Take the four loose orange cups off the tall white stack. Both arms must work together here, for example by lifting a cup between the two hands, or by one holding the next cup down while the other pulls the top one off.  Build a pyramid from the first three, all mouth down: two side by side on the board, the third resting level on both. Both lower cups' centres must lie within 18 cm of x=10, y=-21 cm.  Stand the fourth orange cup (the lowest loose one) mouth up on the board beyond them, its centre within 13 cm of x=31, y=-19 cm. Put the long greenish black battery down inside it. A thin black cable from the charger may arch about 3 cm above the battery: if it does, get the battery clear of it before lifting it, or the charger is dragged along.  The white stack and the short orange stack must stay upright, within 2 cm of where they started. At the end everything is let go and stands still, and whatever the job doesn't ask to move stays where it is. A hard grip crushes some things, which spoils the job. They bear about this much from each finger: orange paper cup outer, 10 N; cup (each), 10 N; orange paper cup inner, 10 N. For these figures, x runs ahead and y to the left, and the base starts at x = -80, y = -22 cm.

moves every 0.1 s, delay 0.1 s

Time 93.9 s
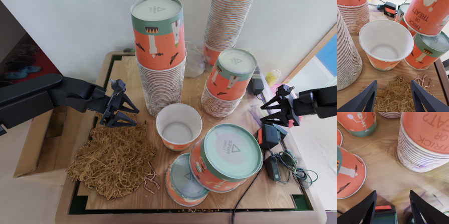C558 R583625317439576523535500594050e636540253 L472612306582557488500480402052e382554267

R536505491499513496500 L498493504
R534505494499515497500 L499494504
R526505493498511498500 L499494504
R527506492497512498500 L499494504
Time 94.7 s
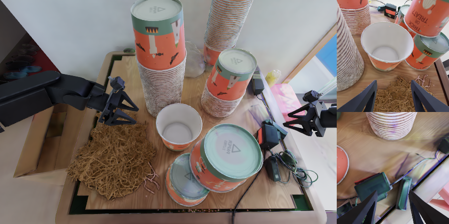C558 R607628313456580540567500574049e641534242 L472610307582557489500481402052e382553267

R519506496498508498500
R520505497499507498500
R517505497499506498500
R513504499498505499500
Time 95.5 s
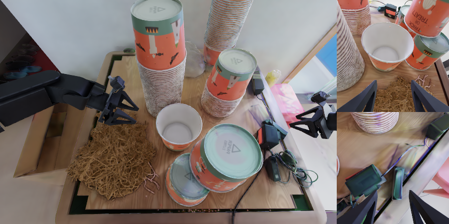C558 R614629312463581544576499565049e642533240 L472610307582557489500482402052e382553267

R512505497498503499500
R509504498
R507503499
R507502499
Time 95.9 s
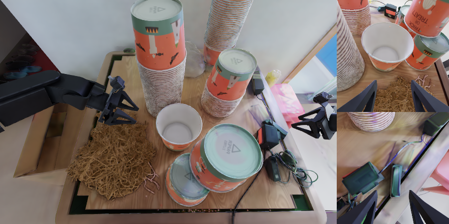C558 R615629312463582544577500564049e642533240 L472610307582557489500482402052e382553267

R506502500
R507502500
R505501500
R503501500
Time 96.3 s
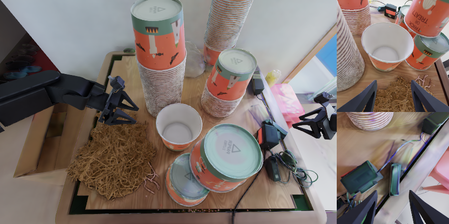C558 R617630312464582544578500563049e642533240 L472610307582557489500482402052e382553267

hold
hold
hold
hold
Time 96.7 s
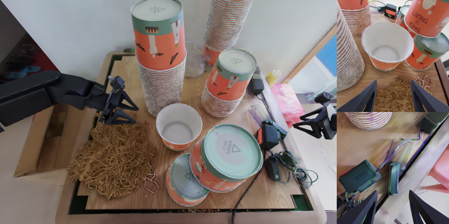C558 R617630312465582544578500563049e642533240 L472610307582557489500482402052e382553267

hold
R499508500500501500500
R499516501
R498529501500502500500
R493542500499502501500
R490533498
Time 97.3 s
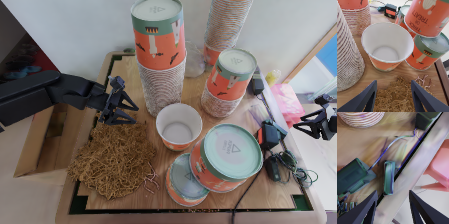C558 R619637313467582547580499559049e641536242 L472610307582557489500482402052e382553267

R493528499
R498526502500500499500
R499531499
R490531498
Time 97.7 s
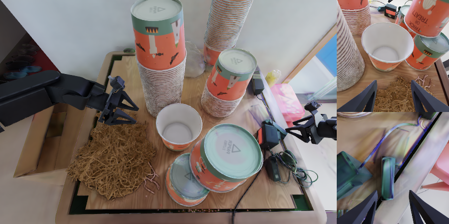C558 R620645313468582547581498558049e639542245 L472610307582557489500482402052e382553267

R491525499
R495521499
R496515498499500500492
R494510497499499501492
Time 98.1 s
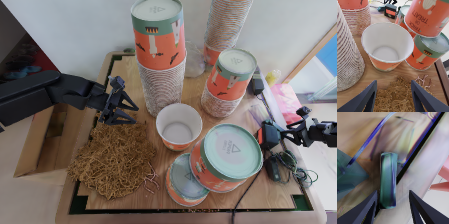C558 R619653313468582547581498558045e636548248 L472610307582557489500482402052e382553267

R493506499500499501485
R493505499500499500485
R492505499499499500485
R490505498499498501485
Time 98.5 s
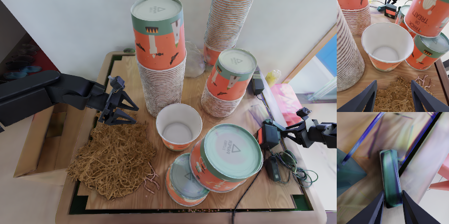C558 R620653313468582548582498558027e636549248 L472610307582557489500482402052e382553267

R490505499499498501492
R491505499499498501492
R493500499499499501492
R495495499
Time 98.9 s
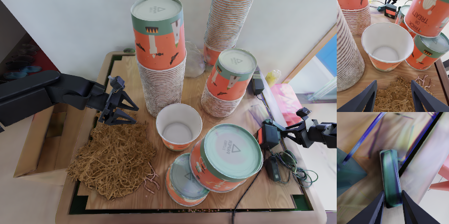C558 R620653313468582547581498558027e636549248 L472610307582557489500482402052e382553267

R503494500
R512493500
R521492503
R529493505
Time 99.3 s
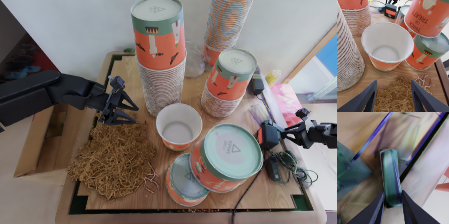C558 R619653311465582544580502560027e636548248 L472610307582557489500482402052e382553267

R528484507502502498490
R525476507502502498490
R517463506
R514454506503501498490
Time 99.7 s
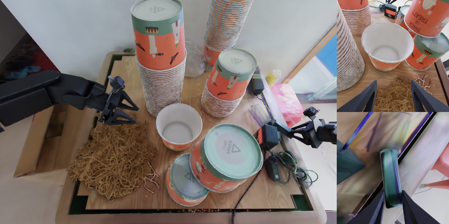C558 R625650311466584543580501560027e637546248 L472610307582557489500482402052e382553267

R504456507504500500490e511475481
R497463510504500502490e508482485
R494477508503500503490
R498487503
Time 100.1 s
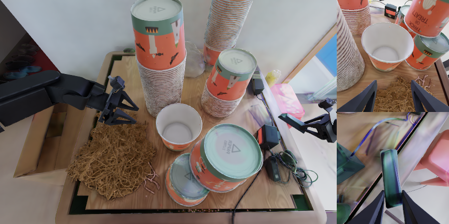C558 R628639312468584544581500559027e640539243 L472610307582557489500482402052e382553267

R502489504
R503489505
R503489505
R503489505
R502491503
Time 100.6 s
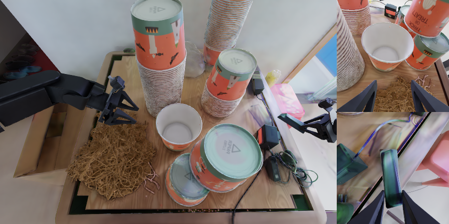C558 R628637312467583545581500559027e640538243 L472610307582557489500482402052e382553267

R501495502
R499498502
R499498502
R499499501
hold
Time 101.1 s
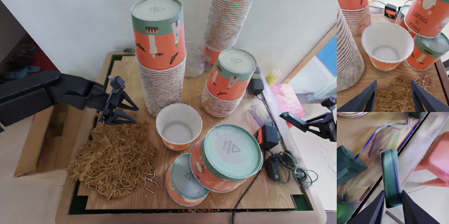C558 R628636312467583545581500559027e641538242 L472610307582557489500482402052e382553267

hold
hold
R495492500499497499490
R489485499498494498490
R478470500497488496490
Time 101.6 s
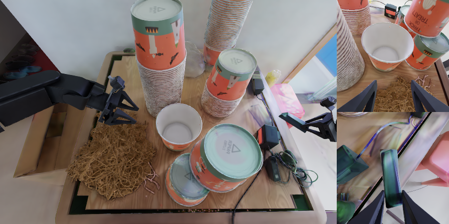C558 R627635312467584543580500561027e641536242 L472610307582557489500482402052e382553267

R470462500496484495490
R460456501496482495490
R455456500496481494490
R454465500497484495490
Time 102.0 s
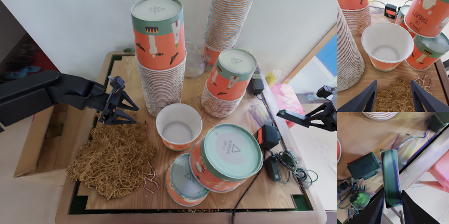C558 R617622311467590528566500575027e642530240 L472610307582557489500482402052e382553267

R458473501499488497490
R461480499498490497490
R470486499499493498490
R466489502500494499490
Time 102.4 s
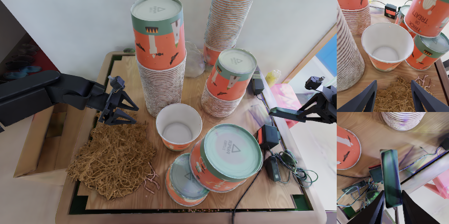C558 R604612310470593520554499584027e642528240 L472610307582557489500482402052e382553267

R461492500498494498490
R451491501498492499490
R459493501499493500490
R461495499499494499490
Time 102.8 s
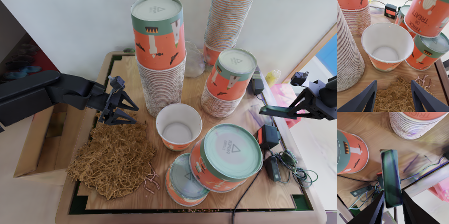C558 R592608310473595516550499587027e641529243 L472610307582557489500482402052e382553267

R462496498498496497490
R451495498499494499490e491521519
R458498498499494501490e492520516
R461498497499495501490
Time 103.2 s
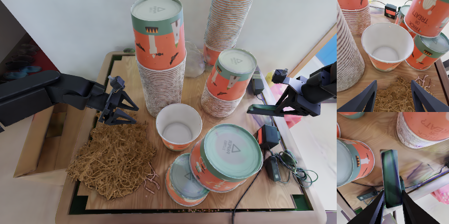C558 R580605310477596514547498588027e639534249 L472610307582557489500482402052e382553267

R464499496497496497490
R453496496498494498490
R458496498499494500490
R462497497499494500490
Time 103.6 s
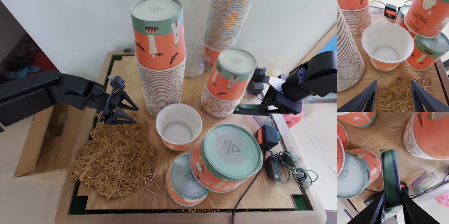C558 R568604310480597512544498590027e635540256 L472610307582557489500482402052e382553267

R464499496498496497490
R454497496498494498490
R459497495499493500490
R464498496499495498490e480501531
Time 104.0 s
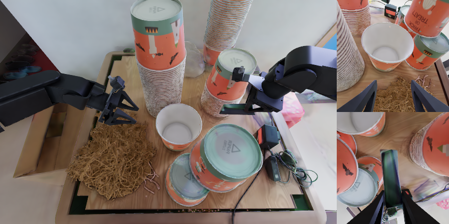C558 R555602310483598509541499591027e630544265 L472610307582557489500482402052e382553268

R465498497498496496490e477497535
R456495497498493496490
R461498494498493499490
R464500493498494498490
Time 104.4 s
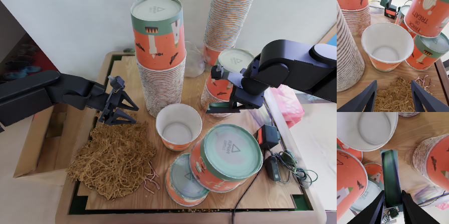C558 R543600310487599507538498593027e622544276 L472610307582557489500482402052e382553268

R466498496498496496490e470490534
R455495497499494497490e462485542
R466495498500494496490
R468500495499495497490
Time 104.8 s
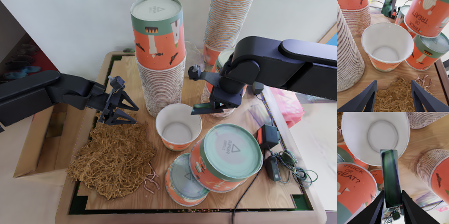C558 R530598309491599505534498594027e611542288 L471610308582557489500482402052e382553268

R467503494497496496490e463491529
R457501496498495496490e453485534
R472498502501496495490
R481515503500498496490
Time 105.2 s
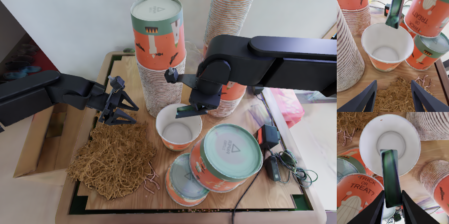C558 R515595307493600504528498596027e598539298 L471610307582557489500482402052e382553267

R487533501498500496490e475500513
R487532501498500497490e474496513
R493531499499498496490
R498533506
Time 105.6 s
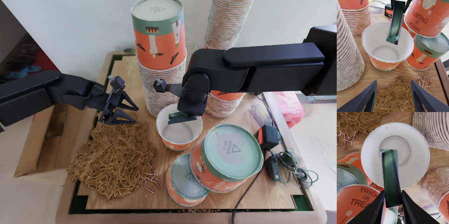C558 R512604306495600501527500596027e591539302 L471610308582557489500482402052e382553268

R502536504500501497490e487505505
R501542498498501497490e485508505
R500540500499499497490
R499535503
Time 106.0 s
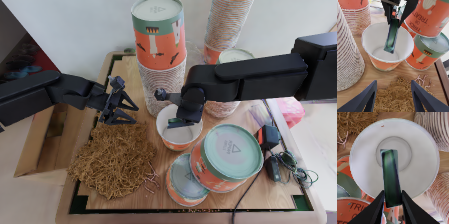C558 R512616306495600502527500596027e588541302 L472610308582557489500482402052e382553268

R501540500499501497490
R500543500
R500537500
R501531500499500497490
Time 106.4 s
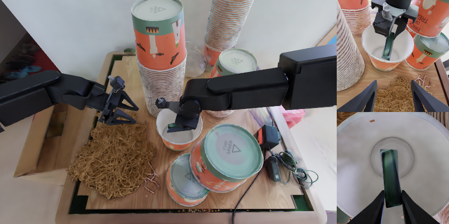C558 R512628307495600502528500596027e585547302 L472610308582557489500482402052e382553268

R500527501
R500525502
R500525499
R500517499
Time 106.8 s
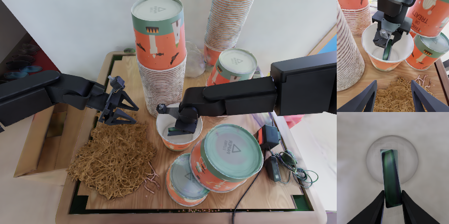C558 R512636307495600501528500596027e583551301 L472610308582557489500482402052e382553268

R500510500
R499506500501499498516
R499506500501499498516
R498506499501498499512
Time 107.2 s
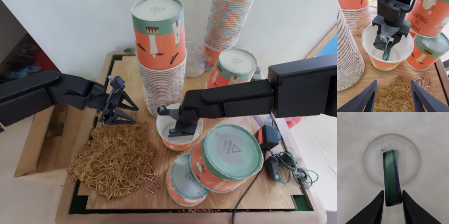C558 R512638307496600502528500596039e582552301 L471610308582557489500482402052e382553268

R499505499
R501504500
R501503500
hold
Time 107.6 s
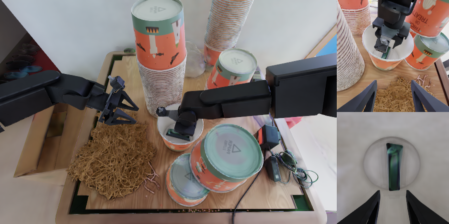C558 R512639307497600502528499596040e581553301 L471610308582557489500482402052e382553268

hold
hold
R500489499
R500478500
R499458500
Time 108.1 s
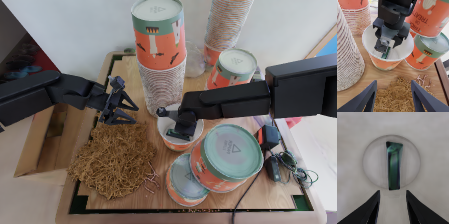C558 R513639307499600502528499596040e582552302 L471610308582557489500482402052e382553268

R498440501
R498430504501500503500
R499430502
R498433500501499503500
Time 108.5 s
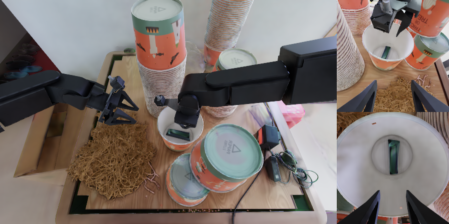C558 R512620307500600501528499596040e585542303 L472610308582557489500482402052e382553268

R499435499501499503500
R501448500502500502500
R501460500502500502500e505460501
R501478497e502470501
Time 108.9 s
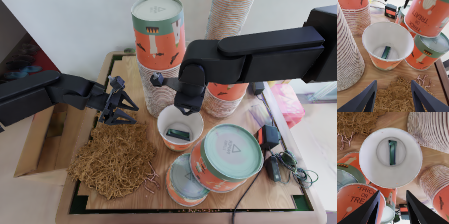C558 R511600307498600501529500596040e587531304 L472610308582557489500482402052e382553268

R505487502503498500500
R502498496
R503500494
R503499495
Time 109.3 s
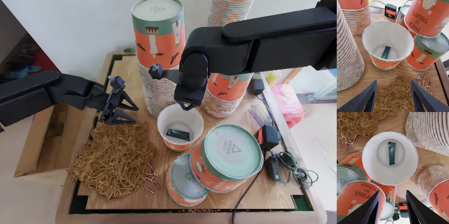C558 R511595309497600502528498596040e587524305 L472610308582557489500482402052e382553268

R503499495
R503499497
R503500499
hold
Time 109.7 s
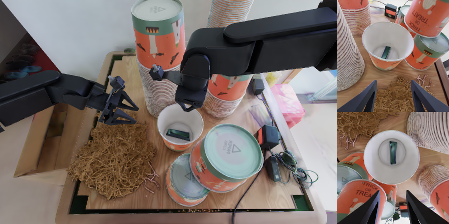C558 R511595307497600502528499596040e588524305 L472610308582557489500482402052e382553268

hold
hold
hold
hold
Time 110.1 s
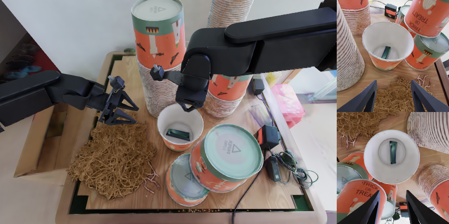C558 R512595307497600502528499596040e588524304 L472610308582557489500482402052e382553268

hold
hold
hold
hold
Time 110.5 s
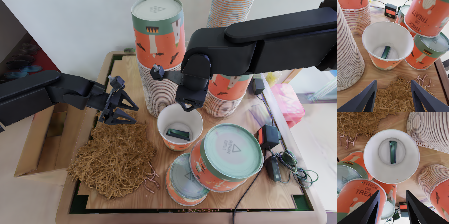C558 R512595307497600502528499596040e588524304 L472610308582557489500482402052e382553268

hold
hold
hold
hold
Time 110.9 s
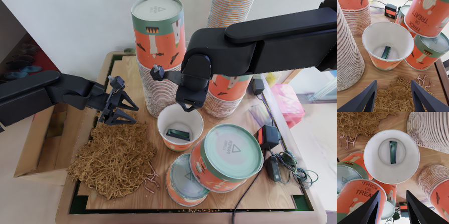C558 R512595307497600502528499596040e588524304 L472610308582557489500482402052e382553268

done
